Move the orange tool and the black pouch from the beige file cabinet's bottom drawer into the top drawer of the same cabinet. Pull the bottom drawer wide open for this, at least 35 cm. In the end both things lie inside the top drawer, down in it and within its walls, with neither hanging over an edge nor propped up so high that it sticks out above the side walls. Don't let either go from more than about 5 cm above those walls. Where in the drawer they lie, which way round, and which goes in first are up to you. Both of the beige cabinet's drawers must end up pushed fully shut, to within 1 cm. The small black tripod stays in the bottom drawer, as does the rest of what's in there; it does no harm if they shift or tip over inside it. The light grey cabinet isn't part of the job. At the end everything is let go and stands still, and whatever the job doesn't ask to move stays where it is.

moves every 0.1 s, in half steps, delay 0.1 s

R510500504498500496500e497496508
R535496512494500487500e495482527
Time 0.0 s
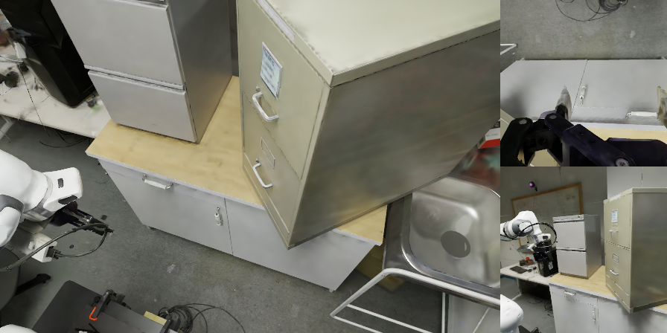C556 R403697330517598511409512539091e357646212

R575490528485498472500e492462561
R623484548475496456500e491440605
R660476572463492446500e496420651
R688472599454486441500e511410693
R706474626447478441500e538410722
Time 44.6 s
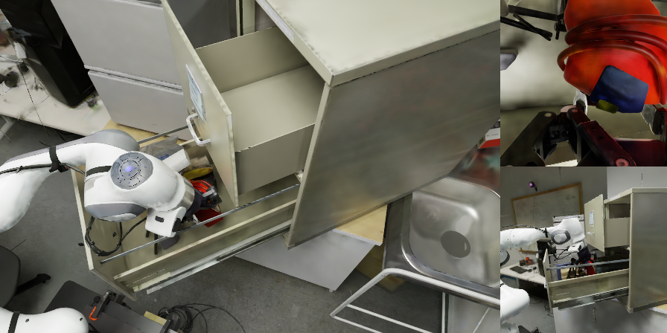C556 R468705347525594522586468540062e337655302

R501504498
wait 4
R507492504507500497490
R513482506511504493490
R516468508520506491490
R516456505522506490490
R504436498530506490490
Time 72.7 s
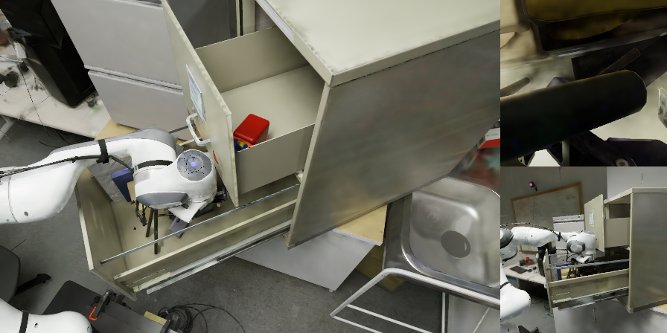C556 R460729366491597523597503524091e357646304

R493508526513486501500
R493508526513486501500
R496506521512490500500
R500504519512494500500
R504502517511498497500
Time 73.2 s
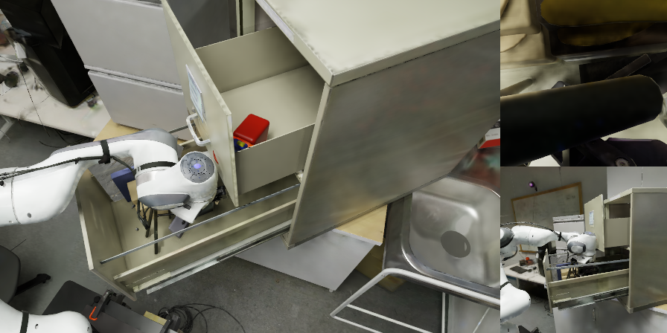C556 R458730367488596525595504531091e358645303

R505502515509498496500
R505502515509500496500
R506504513508500498500
R503504511506500499500
R501504506
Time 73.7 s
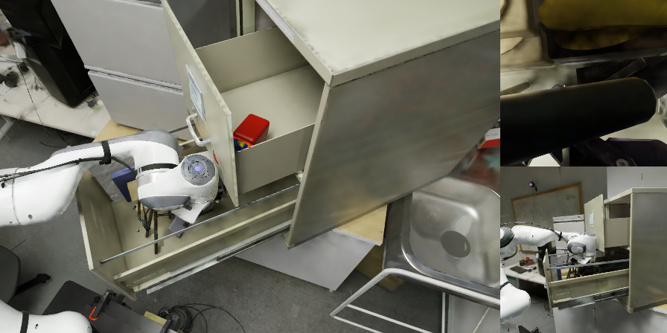C556 R459730369488595528595502531091e358644303

R500502504
hold
hold
hold
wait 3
R500498500500500500460
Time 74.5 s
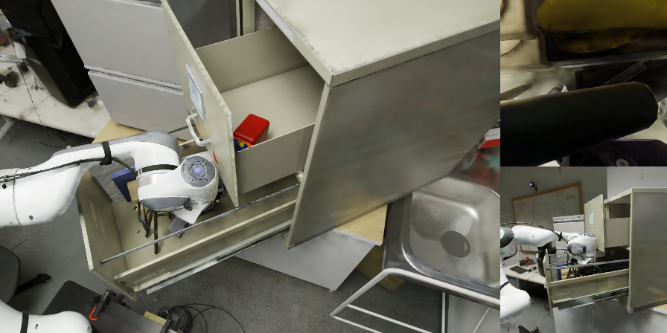C556 R458730369489595528595502531091e359644302

R500498500500500500460
R500498500500500500460
R500498500500500500460
R500498500500500500460
R501500498500500500460
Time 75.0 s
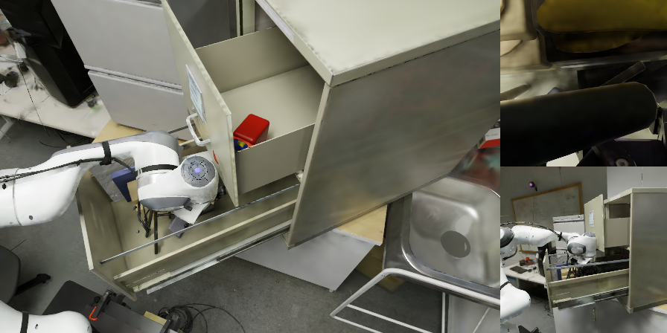C556 R459730370489595529595502531054e359644302

R499502497500500500460
R499502497500500500460
R499502497500500500460
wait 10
R501496494497506498490
R504490490494514499490
R507484481489520498490
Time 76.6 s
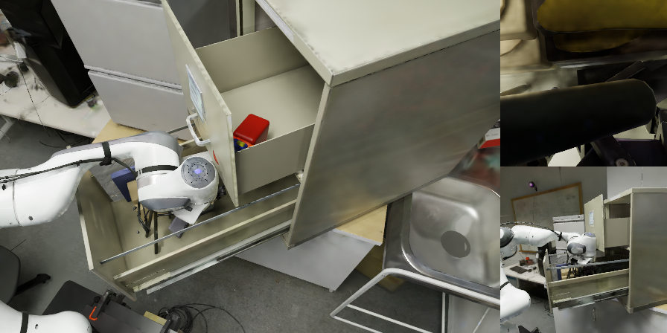C556 R458730369489595529595502531054e358644302

R511478474487526499490
R510470461483524501490
R503464450479520503490
R494462442479514508490
R487462438480510509490
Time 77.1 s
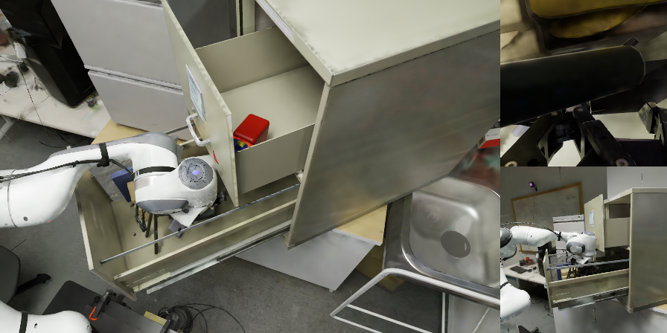C556 R459728364490596525598505521054e356645302

R483464433483504508490
R480468431487502506490
R476470436494498499490
R474472444496494491490
R480464452499490483490
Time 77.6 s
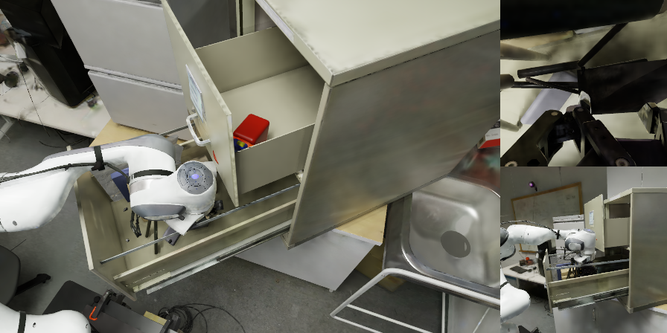C556 R456724354487596523598509520054e353645300

R489456460499488478490
R505434470501486472490
R519416477502484466490
R531402481504484463490
R537394486506484464490
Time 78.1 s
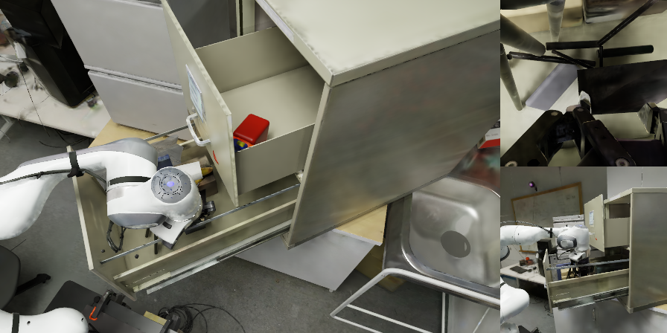C556 R456715350498596526596494529054e344647297

R528422489503488473490
R519448493499494483490
R512470496497498489490
R510480499497498493490
R508482498497500493490
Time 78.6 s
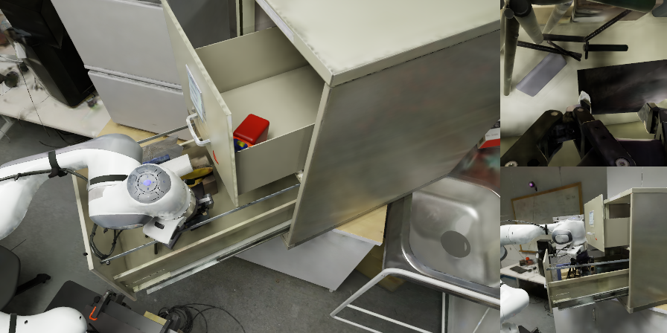C556 R459707349506596529593484534054e341648296

R508482498496500495490
R506482499
R506484499
R504488498
R502494497
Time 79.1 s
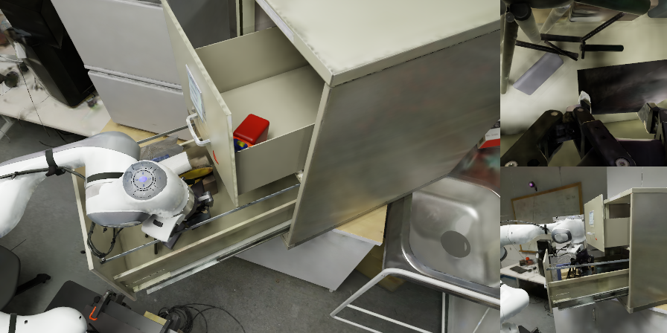C556 R459705349509596528592481534054e340649296

R502498497
hold
hold
R497502501
R496502502
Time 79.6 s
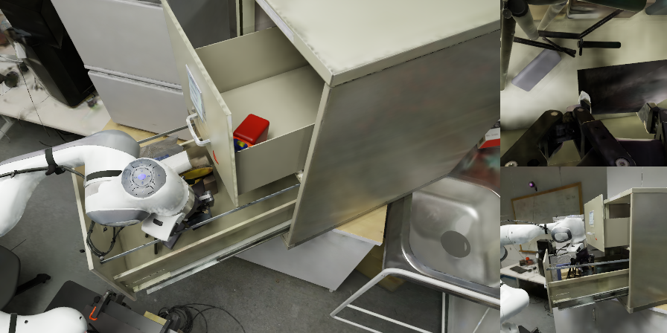C556 R460705348509596527592482534054e340649296

R496502502
R498502503
hold
hold
hold
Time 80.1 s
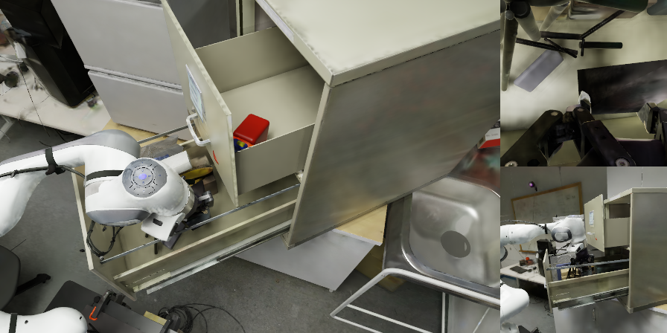C556 R460705348508596527592482534054e340649296

hold
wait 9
R500468496511490490490
R500436493520480479490
R497406489530470471490
R492388490536464466490
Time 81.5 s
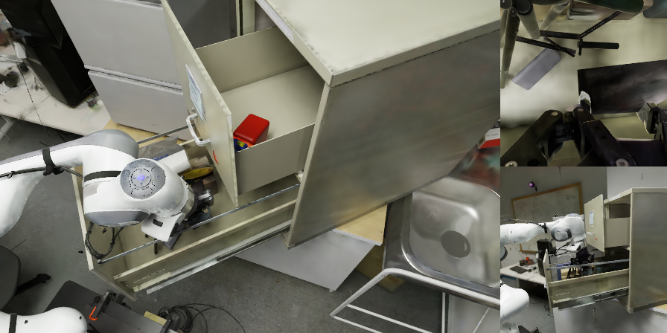C556 R461699347511594532589477538054e339648294

R489384488539460463490
R489390484538460462490
R495392474534458460490
R502392466531458458490
R511392453526458455490
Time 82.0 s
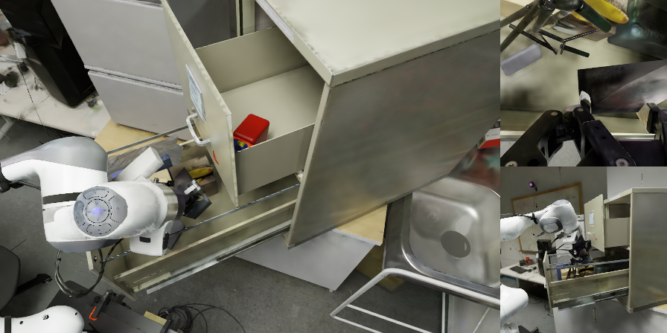C556 R461677343519584551572452551054e336647286

R516392444521456454490
R525396433515458453490
R531396427509458451490
R540404424503458450490
R549410422497458451490
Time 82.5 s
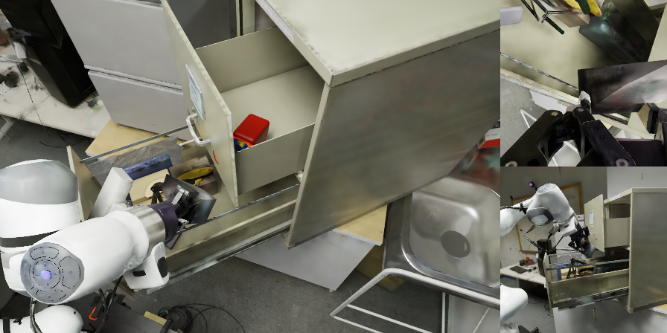C556 R468658328530573561542432560054e336644280

R557418424496460450490
R565422430496462450490
R571428443497462448490
R575430452497462448490
R576432469498462447490
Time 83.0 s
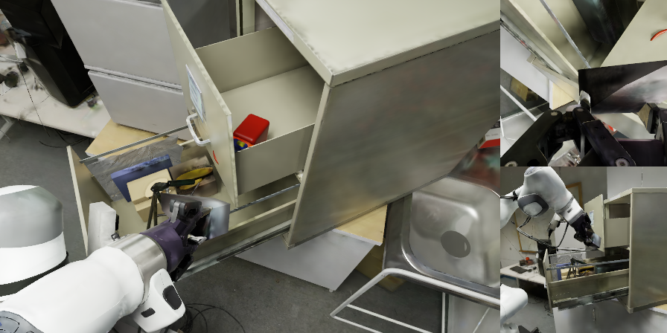C556 R480644314538566565508427568054e343639275

R575432481501462446490
R573430496503462446490
R571428507508460446490
R568426516511460445490
R566426522512460446490
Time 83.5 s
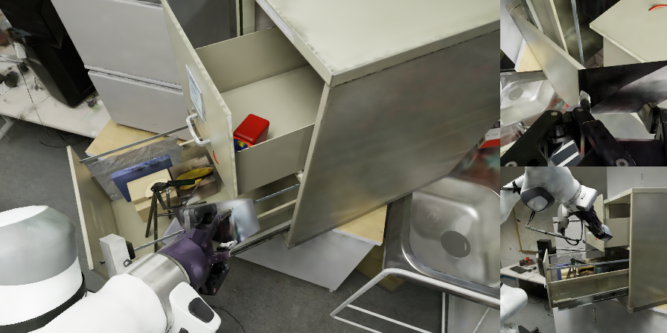C556 R493634310542555572473432568054e352634269

R564426530512460446490
R561426534512460446490
R558426539513462445490
R555426541513462445490
R551426543514464443490
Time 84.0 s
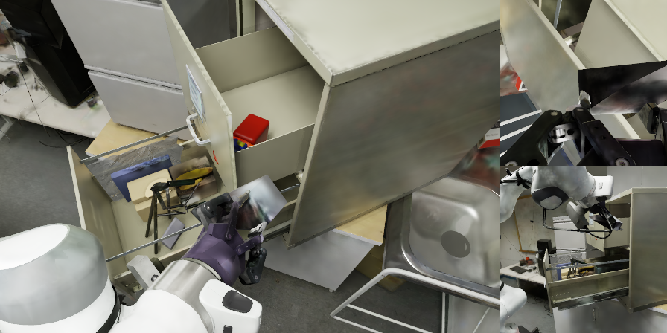C556 R503624315539540583440443556054e362630264

R548426544516464444490
R544428546516466444490
R541428547516466444490
R534430547514466443490
R529430549514466443490
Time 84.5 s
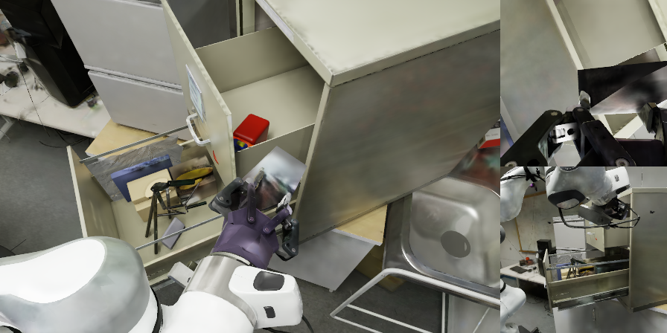C556 R511614322532524592416463539054e373628261

R524432548514466443490
R520434548514466443490
R517436548514466443490
R514438549514466443490
R513442548516468444490
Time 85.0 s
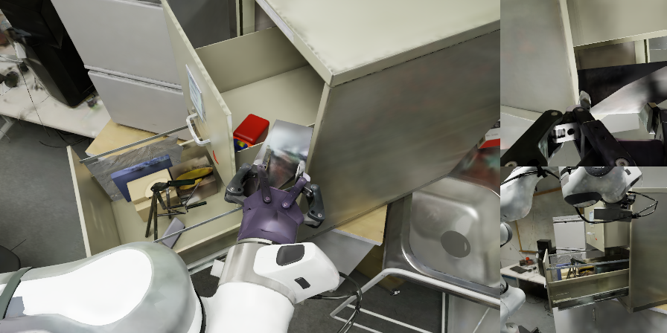C556 R515605330519512597403490520054e384628259

R510444549516470444490
R506450546515472446490
R505452545514472447490
R502456546514474447490
R499458547514474447490
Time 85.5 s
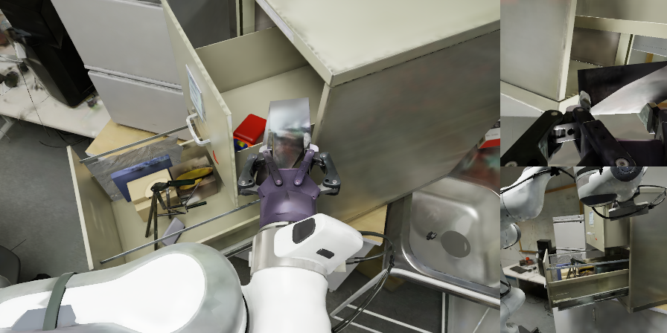C556 R516600337505505600402519504054e395629259

R497462550514474447490
R496464552514476447490
R494468555513476449490
R490472557513476449490
R485478561511478448490
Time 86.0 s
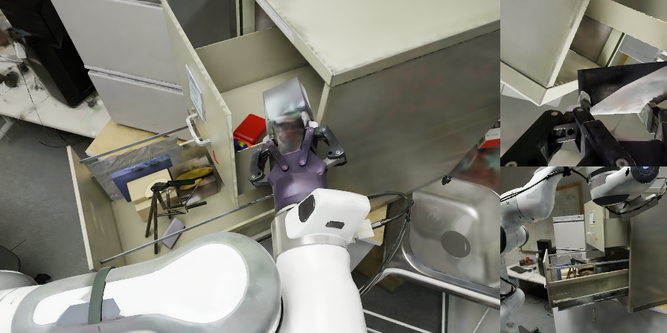C556 R515598344492503600412546492054e405632259

R482484567510478447490
R476496577504480448490
R469508587498482447490
R468520596491486454490
R471526600487492461490
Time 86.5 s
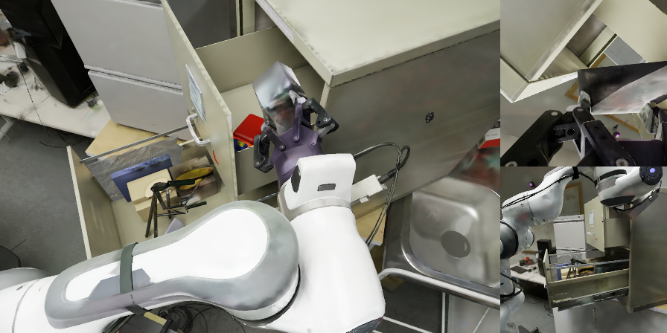C556 R511600356482507598429568482054e410634262

R477524594487496468490
R484528594484504481490
R488534591483508489490
R491534586483510497490
R491536575485512509490
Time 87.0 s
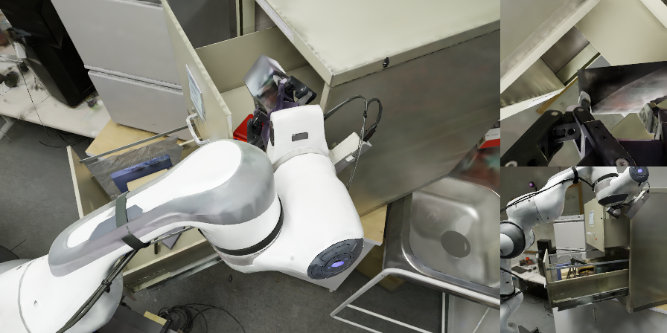C556 R508607371484522596436572473054e411634265

R491536560486514515490
R493536550488514519490
R493528538493512515490
R491528530495510516490
R488526523496510514490
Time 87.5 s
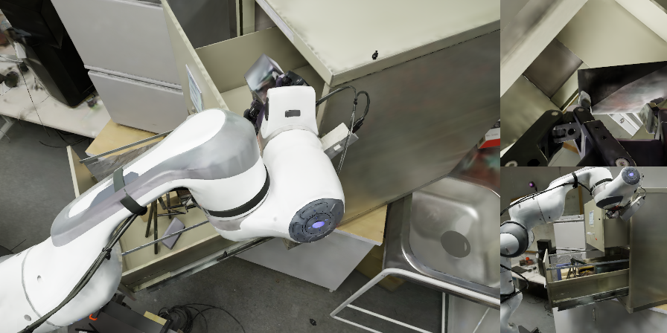C556 R508613378487528595428564472053e410634267

R486524522497510512490
R483524520495510511490
R480522521495510511490
R478522520496508510490
R477520518496508510490
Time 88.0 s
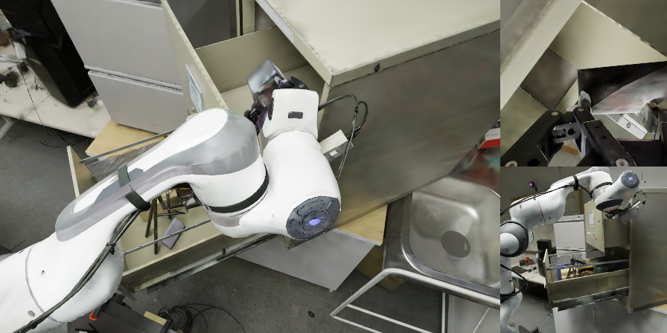C556 R509617379489529595422557473053e409634268

R479516515497506505490
R480512513498506503490
R482506514
R482504514
R482504514
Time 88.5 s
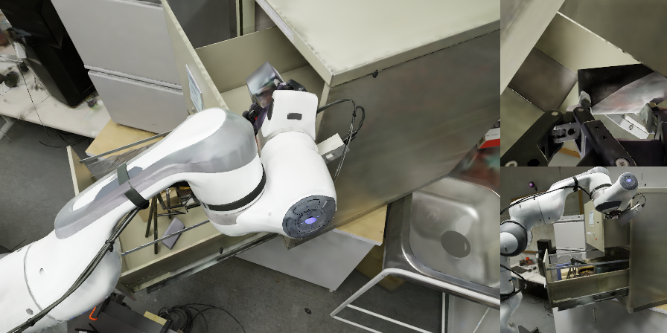C556 R508619379489530595420554474053e408633268

R483504513
R482504510
R487502506
R493502500
hold
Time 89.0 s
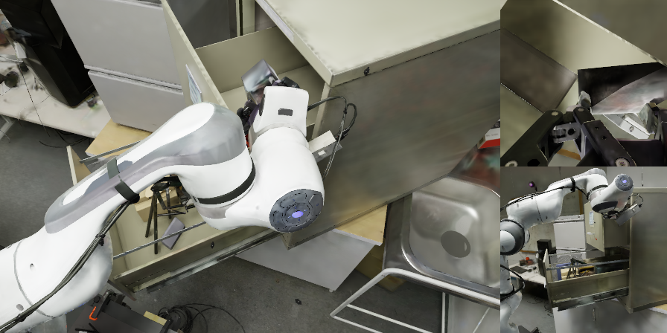C556 R506619381491531595420554475053e405632268

R504502498
R506500499
R506498499
R506496499
R503496499
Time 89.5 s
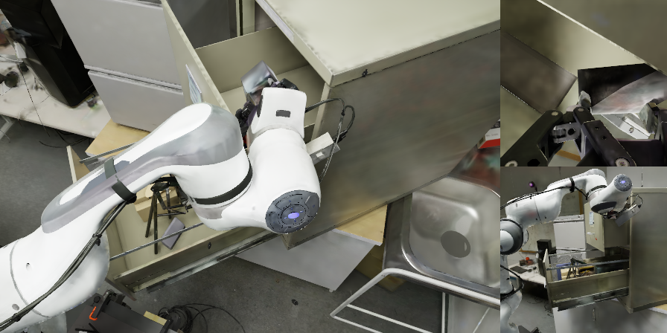C556 R506620381492531595419554475053e404632267

R502496501
R501496503
R501496503
R501496503
R501496503
R501496503
R501496503
R501496503
R501496503
hold
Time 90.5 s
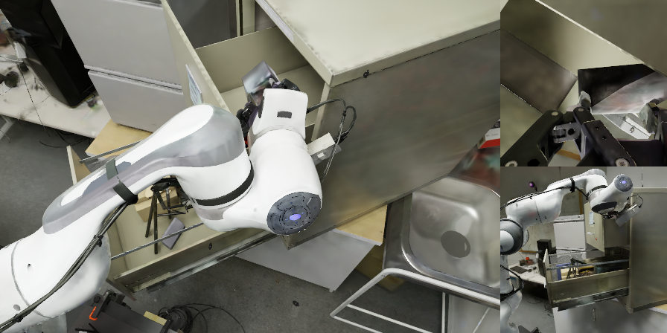C556 R506619381492530595420554476053e405632267

hold
hold
hold
hold
hold
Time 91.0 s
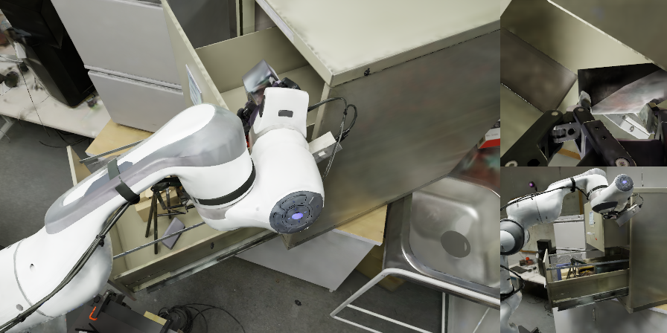C556 R506619381491530595420554475053e405633267

R498500499500500500528
R498500499500500500528
R498500499500500500528
R498502499500500500520
R500502500500500500511
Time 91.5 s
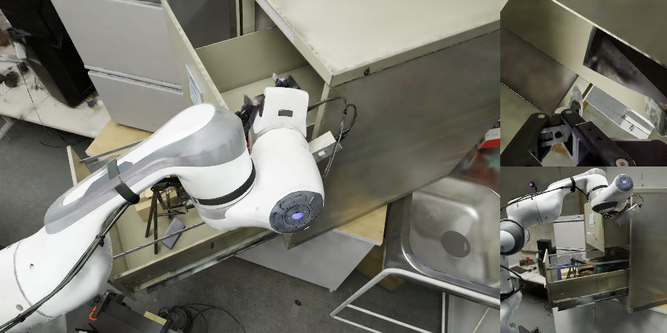C556 R506618381491530595420555475080e405633267

R501504498
R501504498
R501504498
R501504498
R501504498
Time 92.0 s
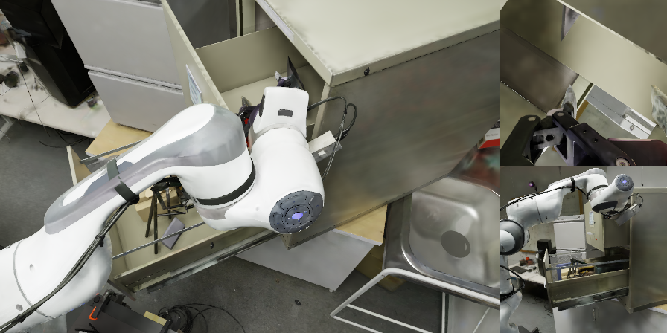C556 R506619381491530595420554475081e405633267

R501504498
R500504500
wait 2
R499482494505498489500
R499462490511494479500
R496444483516492470500
R496434476519492465500
R493432470521490463500
R491434466521490463500
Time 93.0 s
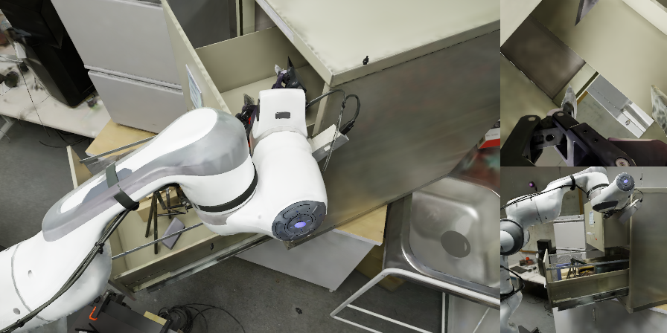C556 R506611379490522597432570477081e405632267

R498436454522492464500
R504436444524492465500
R516444430522496476500
R526452420520500487500
R526464429516504493500
